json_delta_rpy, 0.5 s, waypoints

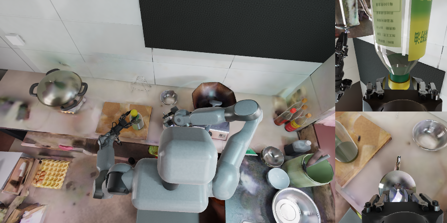R 457 10 162, 32 23 -92, 60 -80 0, 34. L 481 273 221, 63 -70 34, 75 66 -1, 61. Camera -96 8 1368, 47 2 -88, 5 -100 0

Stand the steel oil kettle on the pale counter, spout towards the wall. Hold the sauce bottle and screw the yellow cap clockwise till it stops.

{"right": {"position": {"x": -23.4, "y": -15.3, "z": 5.5}, "rotation": {"roll": -1.6, "pitch": 1.8, "yaw": 1.1}}, "left": {"position": {"x": -0.7, "y": -0.9, "z": -4.2}, "rotation": {"roll": 5.7, "pitch": 4.1, "yaw": -2.3}, "grip": 0.69}}
